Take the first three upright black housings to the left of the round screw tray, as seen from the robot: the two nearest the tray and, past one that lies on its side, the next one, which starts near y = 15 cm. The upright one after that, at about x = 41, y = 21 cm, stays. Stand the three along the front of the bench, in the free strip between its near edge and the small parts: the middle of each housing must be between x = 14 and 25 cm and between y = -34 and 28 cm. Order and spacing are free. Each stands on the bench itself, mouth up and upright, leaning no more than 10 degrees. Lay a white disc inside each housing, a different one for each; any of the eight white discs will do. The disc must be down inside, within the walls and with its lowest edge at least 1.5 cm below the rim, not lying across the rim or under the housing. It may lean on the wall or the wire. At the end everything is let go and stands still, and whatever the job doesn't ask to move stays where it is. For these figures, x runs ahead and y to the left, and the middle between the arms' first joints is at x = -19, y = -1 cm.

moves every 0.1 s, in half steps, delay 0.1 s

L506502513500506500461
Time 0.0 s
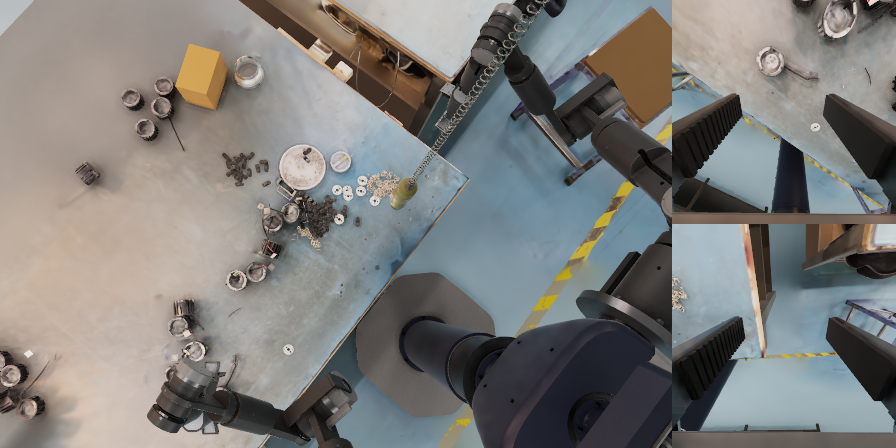C582 R576821360505600496566499575075e631787345 L442807199506600494498506600074e488783189

R501500504 L514502530501510502461
R501500504 L529508557503520503472
L541514581504530505491
L550518598504536505505
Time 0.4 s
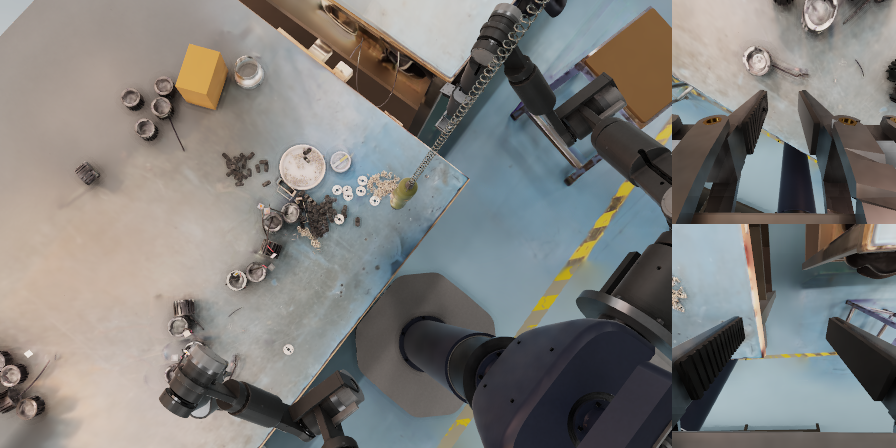C582 R576821360505600496566499575075e631787345 L446809209502600495512505599033e492784191

L557520609504540505500e536512512
L561520611504542505500e528512505
L560520604504542507500
L566520604505542506500
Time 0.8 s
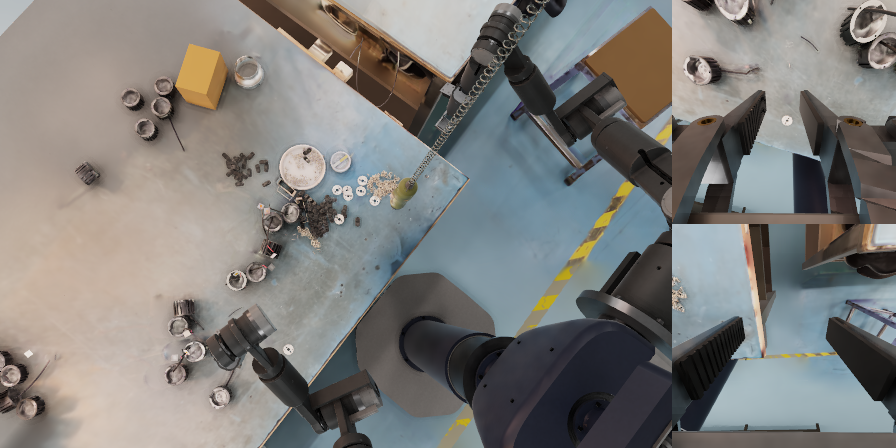C582 R576821360505600496566499575075e631787345 L457814232495600497541504591034e499786194

L570520603505542503500e504504502
L567518600505542503500e497500503
L562518597505542506500
L565518600505542503500
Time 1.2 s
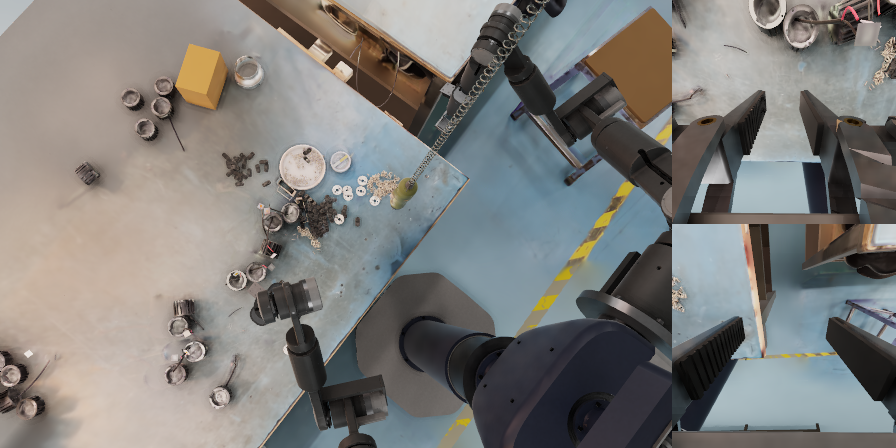C582 R576821360505600496566499575075e631787345 L470819254491600504568503573034e500786195

L564518603507542502500e484480516
L543518605505542503500e471468519
L524520607505544503500
L509520612505544503500
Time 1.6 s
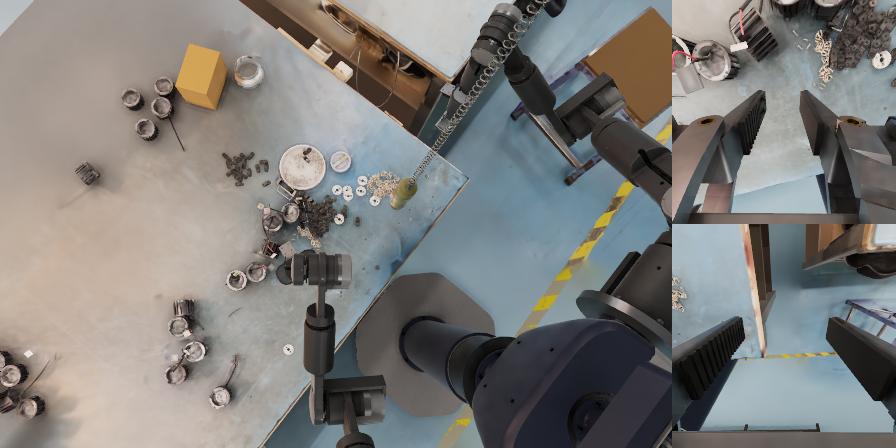C582 R576821360505600496566499575075e631787345 L481826276493599510589501546034e497781199

L502520612504544502500e457428539
L499516602506540501500e455420537
L489510587504536502500
L494504562503524500500
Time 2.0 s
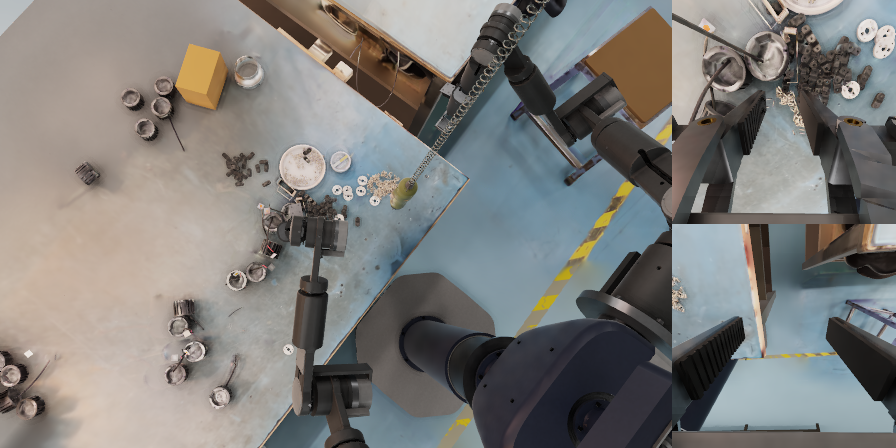C582 R576821360505600496566499575075e631787345 L481832298498599515599500515034e491768206

L498496541501514502500
L501494523501506502500e486466511
L499490508
L501492504
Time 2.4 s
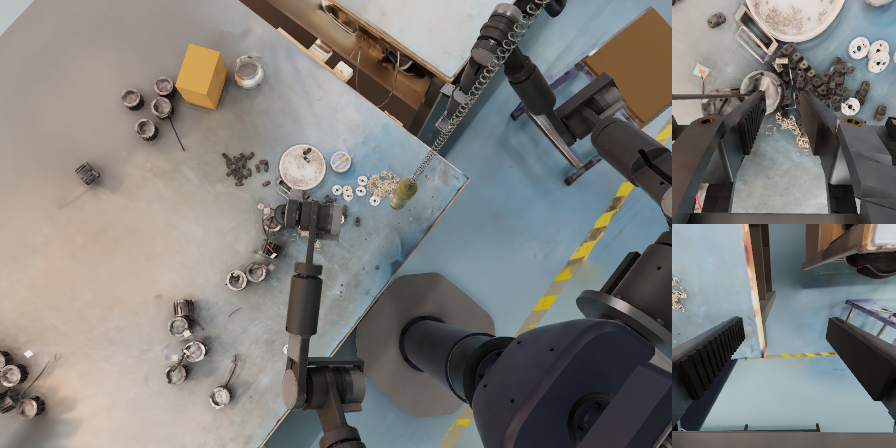C582 R576821360505600496566499575075e631787345 L481833303498599516600500509034e488760209

L504492505
L505492506
L505496503
hold
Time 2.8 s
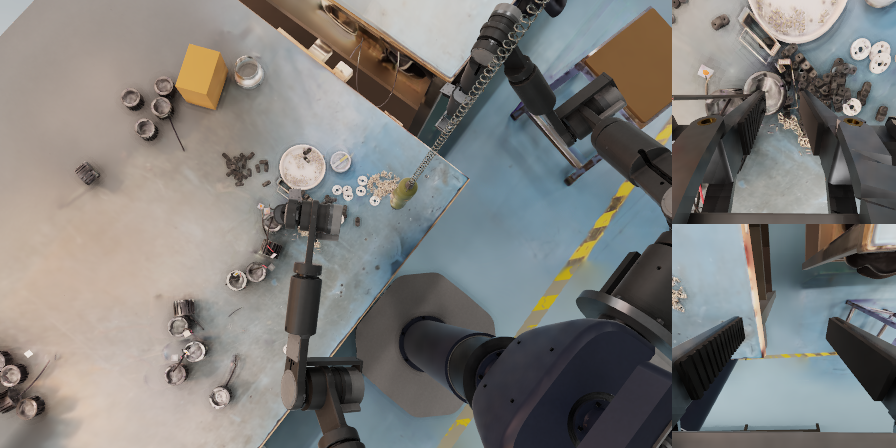C582 R576821360505600496566499575075e631787345 L481832303498599517600500509034e488760209

hold
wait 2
L497508503
L497516505
L497528503
